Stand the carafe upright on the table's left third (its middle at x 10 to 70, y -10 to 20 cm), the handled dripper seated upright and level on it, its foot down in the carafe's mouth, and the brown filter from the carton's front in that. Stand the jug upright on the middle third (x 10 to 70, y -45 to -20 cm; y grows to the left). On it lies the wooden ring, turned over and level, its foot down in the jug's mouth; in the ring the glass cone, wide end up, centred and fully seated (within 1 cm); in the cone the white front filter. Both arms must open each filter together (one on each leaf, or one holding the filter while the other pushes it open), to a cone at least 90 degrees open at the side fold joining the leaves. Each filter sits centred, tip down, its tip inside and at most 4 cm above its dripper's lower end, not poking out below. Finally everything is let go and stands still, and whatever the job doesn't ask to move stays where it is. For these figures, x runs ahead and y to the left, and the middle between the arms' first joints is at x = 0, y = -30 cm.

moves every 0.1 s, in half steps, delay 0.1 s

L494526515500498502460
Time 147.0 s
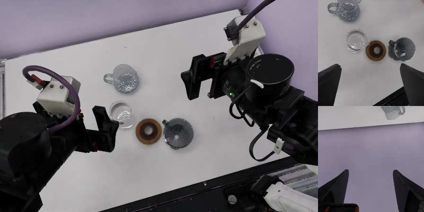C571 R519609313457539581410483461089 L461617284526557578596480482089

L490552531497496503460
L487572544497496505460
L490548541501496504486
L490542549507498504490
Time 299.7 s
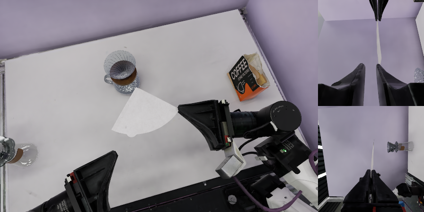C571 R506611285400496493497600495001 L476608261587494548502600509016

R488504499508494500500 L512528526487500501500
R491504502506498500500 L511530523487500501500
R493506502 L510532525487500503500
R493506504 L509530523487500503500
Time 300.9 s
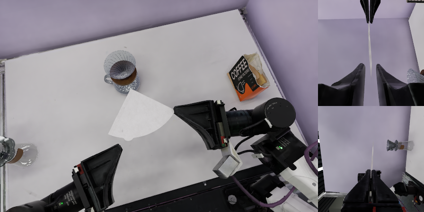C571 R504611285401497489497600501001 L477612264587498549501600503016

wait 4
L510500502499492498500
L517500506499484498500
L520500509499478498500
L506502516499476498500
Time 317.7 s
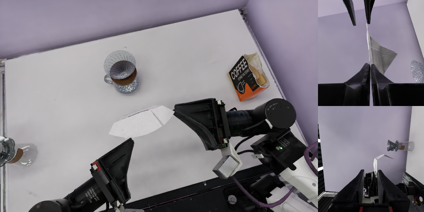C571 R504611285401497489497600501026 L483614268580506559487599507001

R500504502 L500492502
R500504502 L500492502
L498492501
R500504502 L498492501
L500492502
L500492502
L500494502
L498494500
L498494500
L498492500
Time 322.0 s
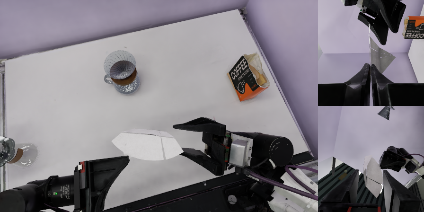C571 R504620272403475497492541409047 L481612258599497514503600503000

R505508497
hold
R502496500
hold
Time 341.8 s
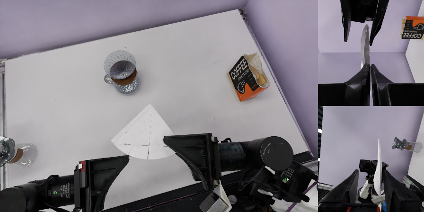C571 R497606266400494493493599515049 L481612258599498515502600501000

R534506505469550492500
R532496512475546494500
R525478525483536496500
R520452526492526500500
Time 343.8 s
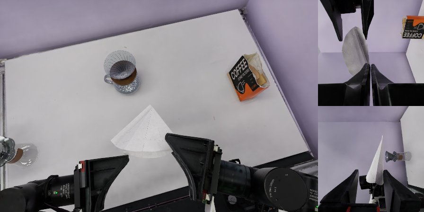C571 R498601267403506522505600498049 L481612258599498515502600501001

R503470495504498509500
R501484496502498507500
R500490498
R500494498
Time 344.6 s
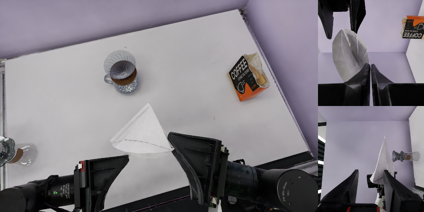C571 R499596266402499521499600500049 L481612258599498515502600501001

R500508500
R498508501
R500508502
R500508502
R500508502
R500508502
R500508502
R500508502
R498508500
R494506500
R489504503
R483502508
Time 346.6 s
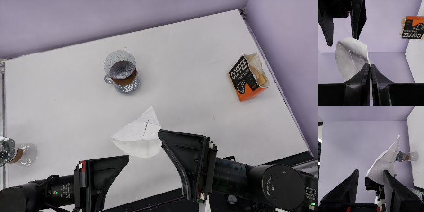C571 R495597267402502521502600499049 L481612258599498515502600501001

R496486501
R496486501
R496486501
R496486499
R497488497
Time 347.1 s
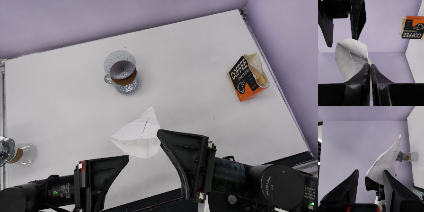C571 R494597268402502521502600499049 L481612258599498515502600501001

R499490498
R500492500
R501494502
R502494500
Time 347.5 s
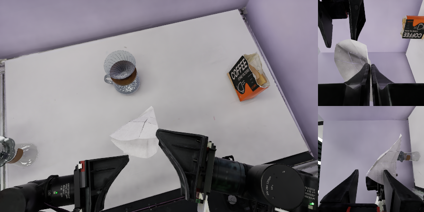C571 R494596267402501521501600499049 L481612258599498515502600501001

hold
hold
hold
hold
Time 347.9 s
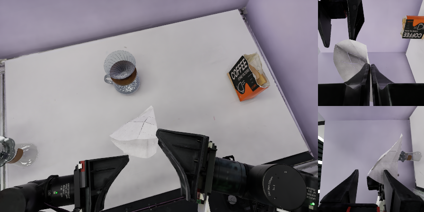C571 R494595267402500521500600499049 L481612258599498515502600501001

R500504502
R501504502
R500504500
R500504500
R500504500
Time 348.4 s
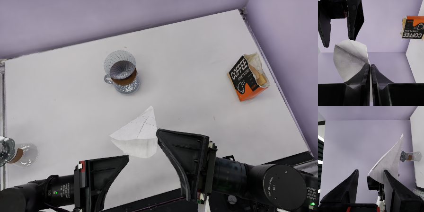C571 R494595267402500521499600500049 L481612258599498515502600501001

R501504502
R501504502
R500504500
R500504500
R500504500
R501504502
R506504500
R513506497
R521506497
R528510497
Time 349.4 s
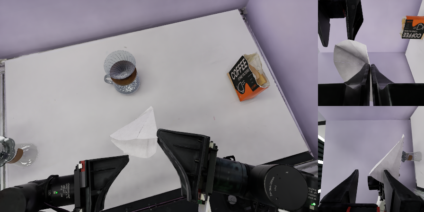C571 R495594267402499521499600500049 L481612258599498515502600501001

R532520498
R532536502498500491500
R532552506497500487500
R527564507496498484500
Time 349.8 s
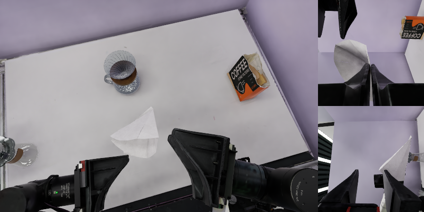C571 R501590267403493521493600502049 L481612258599498515502600500001

R519564505496498484500
R512562503494496484500
R506556500494496484500
R507552498494496484500
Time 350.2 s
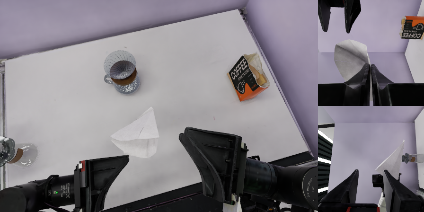C571 R505592268403493522494600502049 L481612258599498515502600500001

R507550496495498486500
R509548496495498486500
R511548499495498486500
R504548501493500486500
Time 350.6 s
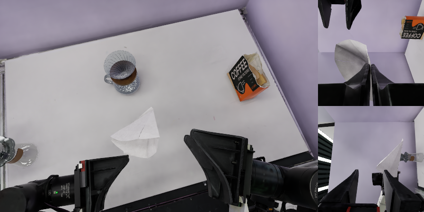C571 R508592267402493521494600502049 L481612258599498515502600500001

R498550501493500486500
R491552502494498484500
R493550504493500486500
R493548504493500486500
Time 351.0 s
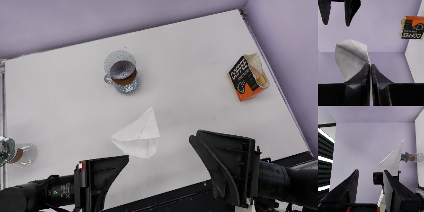C571 R510591266402493521493600503049 L481612258599498515502600500001

R491548502493500486500
R493542502495500488500
R495528503496500491500
R500512502
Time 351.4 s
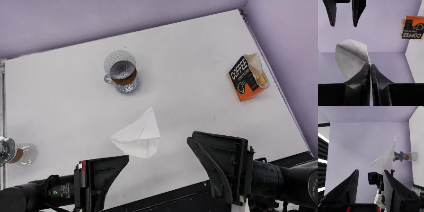C571 R509596267402498521498600501049 L481612258599498515502600501001

hold
hold
R500494500
R500492500
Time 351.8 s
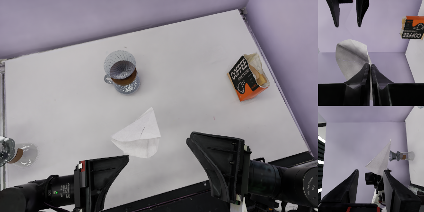C571 R509598267402501521501600500049 L481612258599498515502600501001

R500492500
R500492498
R499492498
R500492500
R500492500
R500492500
R500492498
R502492499
R502492500
R502492500
R502492500
R502492500
R502494500
R500496500
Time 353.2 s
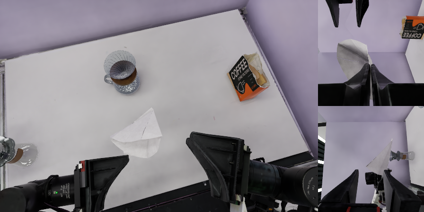C571 R509598267402501521500600500049 L481612258599498515502600501001

hold
hold
hold
hold
hold
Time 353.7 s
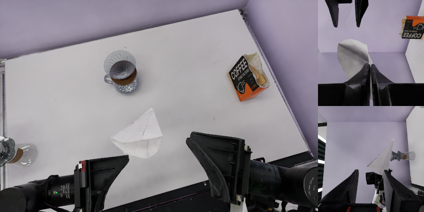C571 R509597267402500521500600500049 L481612258599498515502600501001

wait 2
R501500504489504510467 L502500515503492497500
R499500510479506517467 L507502529507484496500
R499502520461512531476 L510504542510476494500
R496514530447516538500 L512504549510470494500
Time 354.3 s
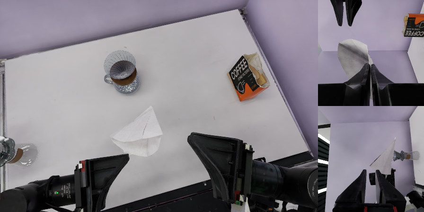C571 R509595267402495521494600497017 L482612259598496517503600503001

R495522536435518543500 L508502556512466493500
R497516536432520549500 L506500557514464493500
R496512538429522552500 L506496559517462492500
R496516540426522553500 L504494559517462492500
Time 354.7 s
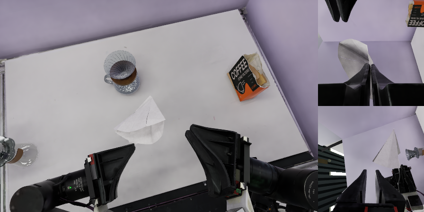C571 R508595271406482531474593474016 L484614266596494529505600506001

R497520543426522553500 L502492558517462492500
R499522543426522553500 L500488558519462490500
R502520542426522553500 L501482554521462491500
R502520540426522553500 L501482554521462491500
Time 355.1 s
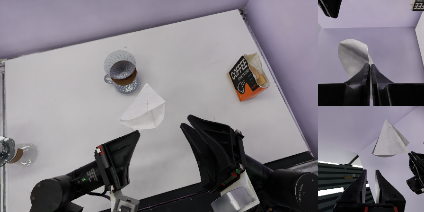C571 R507595276415473546450571451016 L487617274590491542505599510001

R502524540426522553500 L499482551521462491500
R502524540426522553500 L497480551521462489500
R505516538428522554500 L496478548521462489500
R505506536430522556500 L496474548523462489500
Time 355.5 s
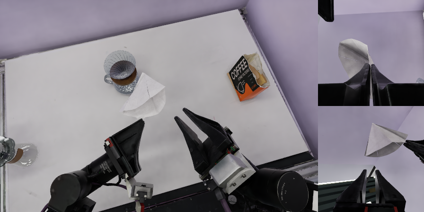C571 R505599281427474563433540438016 L489619281583488555505599515001

R506502534429522558500 L496470547524462488500
R504506532429522558500 L496464547526462488500
R500516531430520554500 L497456545526462486500
R498526531429520550500 L495444544529462485500
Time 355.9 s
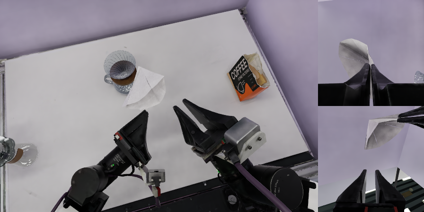C571 R505596287441476577421499439016 L491624289574486566502598519001

R491536537428520548500 L495432544531462483500
R485542544428520546500 L495430544534464482500
R472548546442518533500 L493432529529472485500
R461556546456512520500 L490436514524482486500
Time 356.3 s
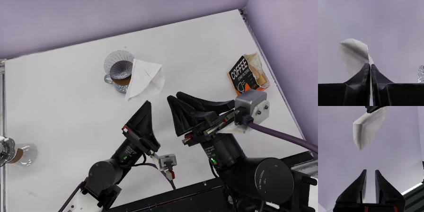C571 R503595292452487587422461451016 L492625296562481576499597525001

R462554534471508507500 L490434499522488487500
R470546528484504500500 L493434496520494487500
R486528513490502499500 L497440495517496490500
R498516508494502499500 L501444496515498489500
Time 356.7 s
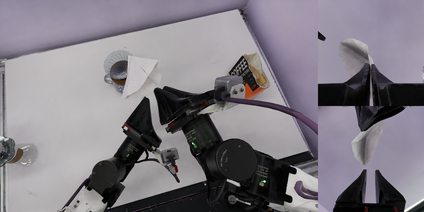C571 R497601297456496590423450460016 L491623297558477578499596529001

R501508502 L501452496513498491500
R502508500 L499468496508500494500
R502510500 L499488498
R501510502
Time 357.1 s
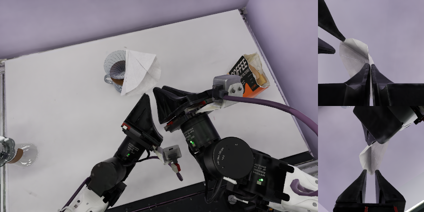C571 R496601298456496590423449461016 L491617297556470577503594534001

R501510502
R502510500
R500510500
R500508500
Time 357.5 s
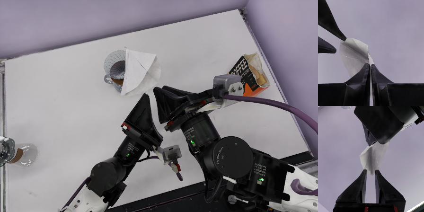C571 R497602298457497590423449461016 L491616297556470577503594534001

R500504500
hold
hold
hold
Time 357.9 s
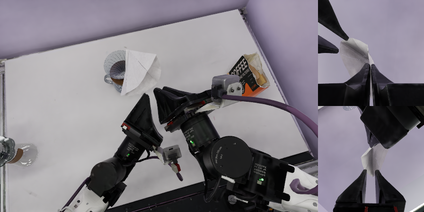C571 R497603298457498590423450462016 L491616297556470577503594534001

hold
L500504502
L500504502
L500504502
L500504500
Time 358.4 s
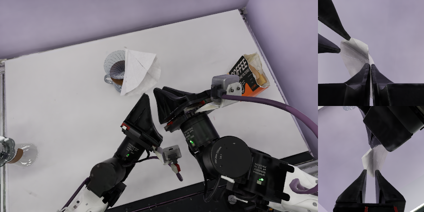C571 R497603298457498590423450462016 L491616297556470577503594535001

hold
hold
hold
R491500512505500505491
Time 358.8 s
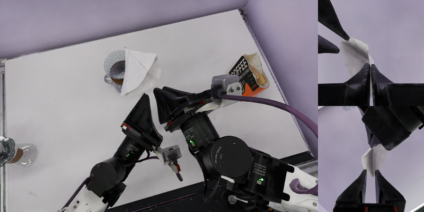C571 R497603298457498590423450462016 L491616297556470577503594534001

R484500523508500508491
R477500533510500509494
R476502537510498509500
R477504533509496504500
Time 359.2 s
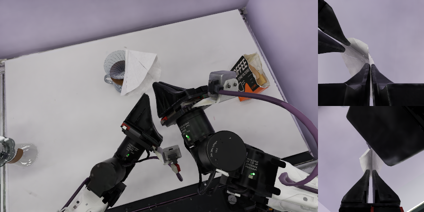C571 R495602301458495591424448462005 L491616297556470577503594534001

R478502531507496504500
R479500526506496501500
R481496524504496501500
R485486519506496501500
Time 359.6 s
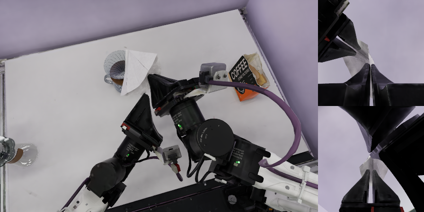C571 R492604307459494591424448462004 L491616297556470577503594534001

R491480512505496503500
R491482510505496503500
R491486512505496503500
R490488516504496501500
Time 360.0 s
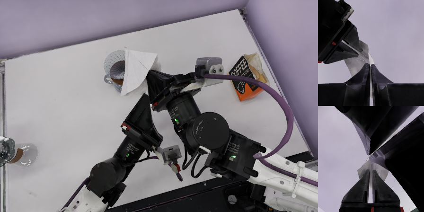C571 R490604309458493591424448461004 L491616297556470577503594534001

R490488516
R492486508504496501500
R493490502
R496494499
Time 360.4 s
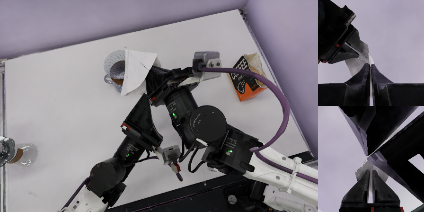C571 R489603311458493591424447461004 L491616297556470577503594534001

R496494499
R496496499
R496496499
R498496500
R498496501
R500496502
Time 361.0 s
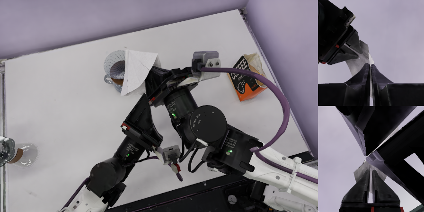C571 R489603311457492590425448460004 L491616297556470577503594534001

hold
hold
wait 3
R498498500498504500508
R496498499497506497508
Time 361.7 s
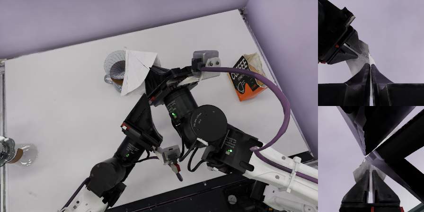C571 R489602311457492590425448459005 L491616297556470577503594534000

R494496499495510497506
R496498499493512494500
R501500496495512495500
R505502497495508497500
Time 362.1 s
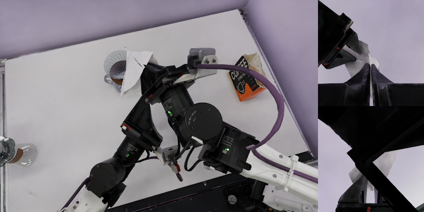C571 R487601312459493591424448461012 L491616297556470577503594535000

R505506495497506497500 L501504502
R505506495497504497500
R505504495
R503506495
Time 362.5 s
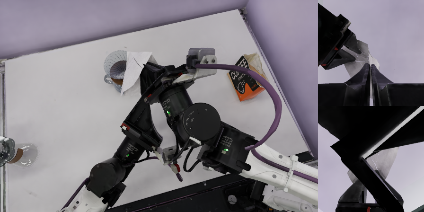C571 R487601312460493591423449463012 L491616297556470577503594534000

R503504497
R503504497
hold
hold
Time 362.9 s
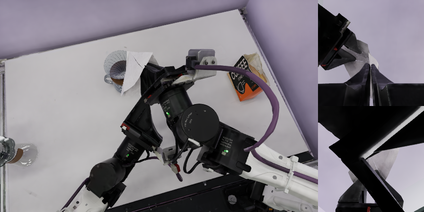C571 R488601312462494592422449464012 L491616297556470577503594534000

hold
R499498498500502500510
R494496499499506498510
R494494499499508496507
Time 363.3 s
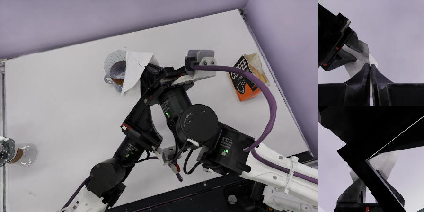C571 R488602311462495592421450465017 L491616297556470577503594534000

R493496502498510493500
R495502505500508494500
R497504505499506496500
R499504504
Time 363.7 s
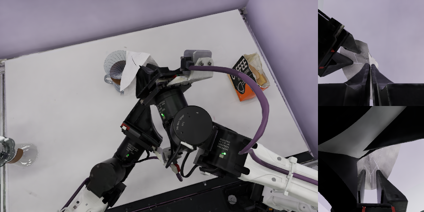C571 R487601311465497594419451468021 L491616297556470577503594535000

R497502503
R495502503
R495502503
R495502503
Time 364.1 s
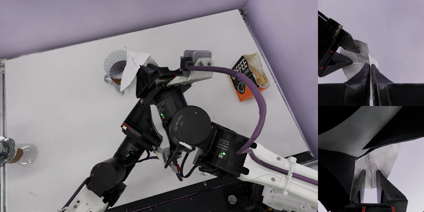C571 R487601311466497594418451469021 L491616297556470577503594534000

R498502501
hold
hold
hold
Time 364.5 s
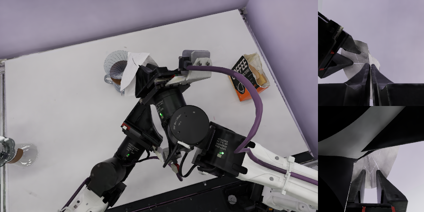C571 R487601311466497594418451469021 L491617297556470577503594534000

hold
hold
hold
hold
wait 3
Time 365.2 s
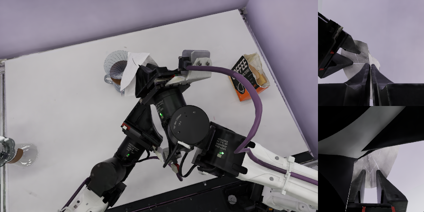C571 R487601311466497594418452469021 L491617297556470577503594534000

hold
hold
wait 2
R499502504500500498508
R499500504500500498508
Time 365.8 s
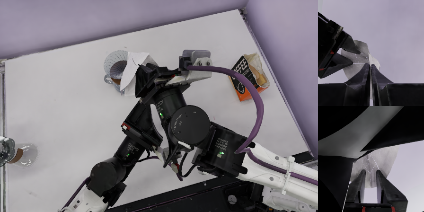C571 R487601311466497594418451469022 L491616297556470577503594534000

R501500504500500500506
R501500504 L499496498
R501498504 L499496498
L499496498
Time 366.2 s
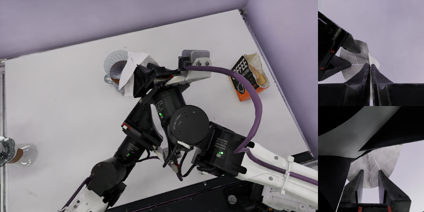C571 R486601311466497594418452469028 L491617297556471577503594534000

R501498504 L499496498
L499496498
L499496498
L499496498
L499496498
L499496498
L499496498
L499496498
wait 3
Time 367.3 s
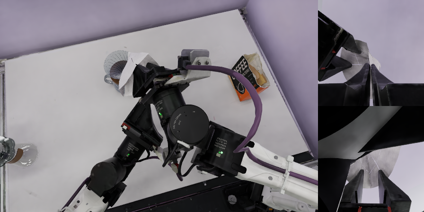C571 R486601312466497594418451469028 L491616297556470577503594534000

R501498502500500500508
R501498504500500500508
R503498505500500500506
R503500505
R503502503
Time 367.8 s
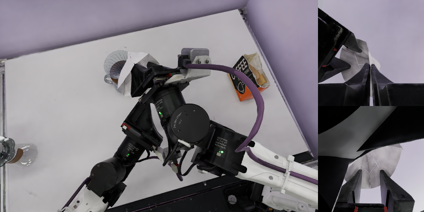C571 R486600312465496594419451468035 L491616297556470577503594534000

R504502501
R504502501
R504502501
R504502501
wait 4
R500502502499504498508
R500502502497504497508
